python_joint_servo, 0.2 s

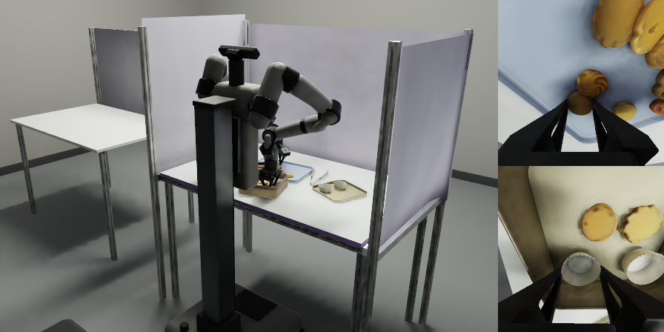R joints -54 29 -107 -122 30 69 -2, 210 -36 30, -1 1 -100, 97 24 -1, 60. L joints -64 25 -92 -67 -4 8 -50, 506 140 20, 0 1 -100, -88 47 0, 39. Torso joints 640. Base. Camera -1312 -1149 819, 73 59 -34, 63 -78 0
right.servo_j([-0.946, 0.501, -1.861, -2.127, 0.518, 1.196, -0.032])
right.gripper.move(0.060)
left.servo_j([-1.113, 0.436, -1.606, -1.164, -0.065, 0.142, -0.867])
left.gripper.move(0.039)
torso.move(0.640)
base.move(0.000, 0.000, 0.000)

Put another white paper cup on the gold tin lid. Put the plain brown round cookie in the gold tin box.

right.servo_j([-0.976, 0.510, -1.847, -2.187, 0.547, 1.229, -0.042])
right.gripper.move(0.058)
left.servo_j([-1.150, 0.459, -1.611, -1.225, -0.040, 0.146, -0.875])
left.gripper.move(0.037)
